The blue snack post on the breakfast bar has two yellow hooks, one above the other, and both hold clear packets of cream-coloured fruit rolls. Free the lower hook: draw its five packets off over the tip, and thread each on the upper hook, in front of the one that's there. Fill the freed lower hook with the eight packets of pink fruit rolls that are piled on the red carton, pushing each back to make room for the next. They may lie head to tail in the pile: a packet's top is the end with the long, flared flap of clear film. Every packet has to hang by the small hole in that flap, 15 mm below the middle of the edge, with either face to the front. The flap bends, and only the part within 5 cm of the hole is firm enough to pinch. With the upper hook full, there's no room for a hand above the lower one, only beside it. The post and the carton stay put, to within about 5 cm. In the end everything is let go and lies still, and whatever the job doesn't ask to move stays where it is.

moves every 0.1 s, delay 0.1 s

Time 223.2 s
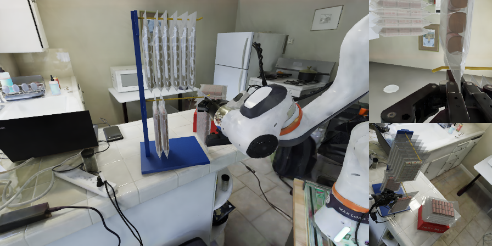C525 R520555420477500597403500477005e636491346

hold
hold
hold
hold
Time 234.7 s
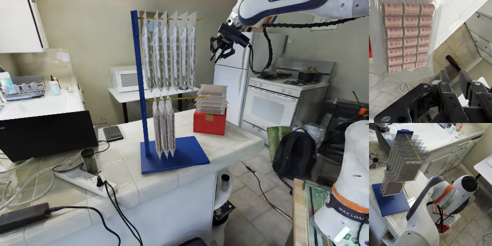C525 R536525491457582538414451510021e634491371

R509497532496495504500
R513498532496494505500
R518497535496494508500
R516499528497495505500
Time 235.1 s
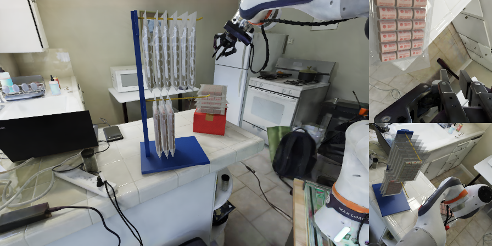C525 R539523500449579534418443510021e630492374

R519502527497494507500
R519504525496493510500
R520506524496493511500
R526513524497493513500
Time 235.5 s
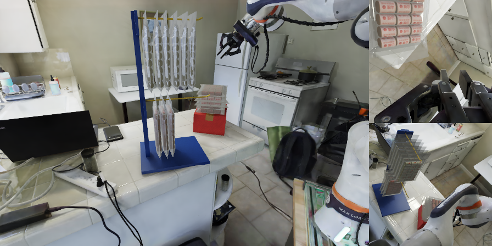C525 R548522510437572530427432510021e629493378

R528518521498493516500
R519518514499493512500
R519527508499494514500
R517533502499493517500
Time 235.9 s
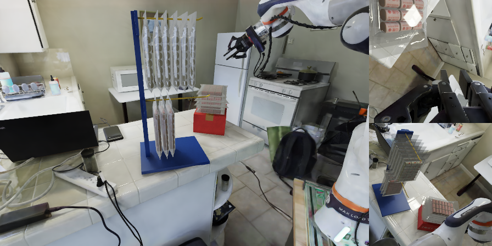C525 R557525516426561528438422509021e628494381

R511530498499494514500
R514536495499494515500
R513538492500495517500
R509535491501495515500
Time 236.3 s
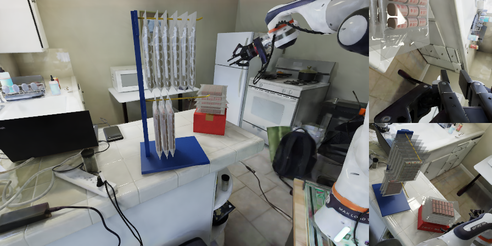C525 R563534519415546526455411508021e629495383

R510540490502495516500
R508542488502495518500
R506538488502495516500
R506542489503496517500
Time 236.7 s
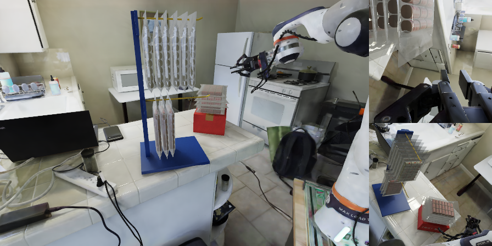C525 R568545518408529526471404507021e629496385

R504542489504496518500
R502537490504497517500
R495535492504497515500
R488529494504497513500
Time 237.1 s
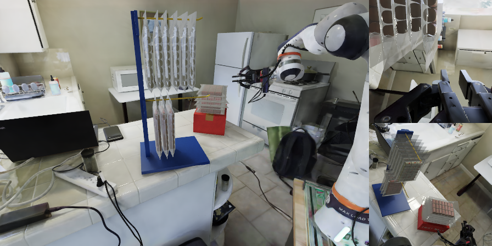C525 R570555517405514526486401505021e627498390

R483524495504496512500
R483520495504496510500
R483513496503497506500
R484507497502497504500
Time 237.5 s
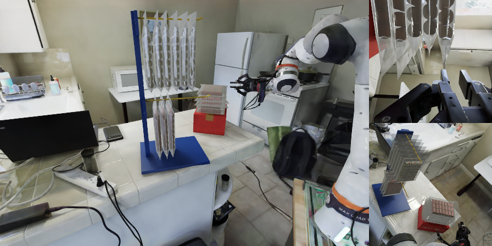C525 R567564517404502526498400502021e623501396

R484500496502497502500
R485496496502497502500
R485496497503497501500
R484497498503497501500
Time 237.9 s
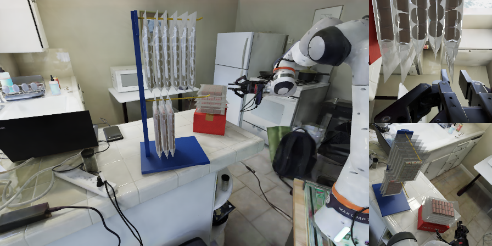C525 R564564517404501526500400502021e621502397

R484498498502497500500
R487499499502497500500
R489500499502497500500
R491501499502498499500
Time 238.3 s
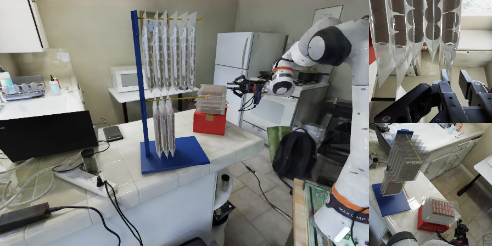C525 R563564517403500526501400502021e621502397

R491501499502498499500
R491501499502498499500
R491501499502498499500
R492502499
R494502499
R496501499
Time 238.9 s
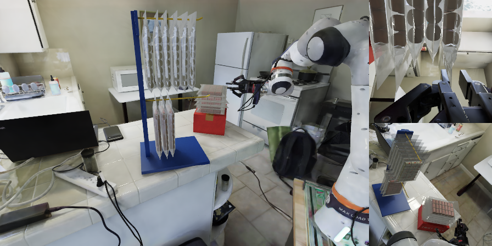C525 R561564517403500525500400500021e620503397

hold
hold
R502499499
R502499499
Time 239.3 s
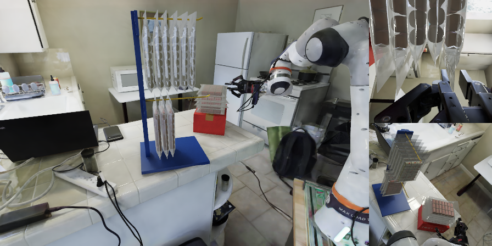C525 R560564517403500524499400500021e620503398

R502499499
R501499498
hold
hold
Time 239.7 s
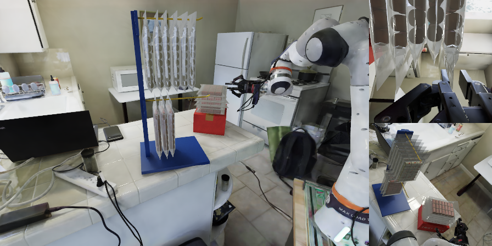C525 R560564517403500524500400500021e620503398

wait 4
R499500500
R498500500
R493500501
R489500503
R486500504
R485501506
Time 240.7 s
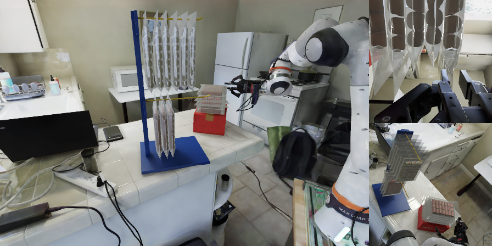C525 R559563517403500524500400500021e619503397

R486501507
R487502509
R489502509
R489502510
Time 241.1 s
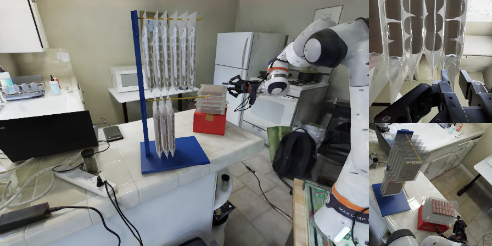C525 R555563516403499523501400500021e618503398

R489501511
R490501511
R492502510
R495502510
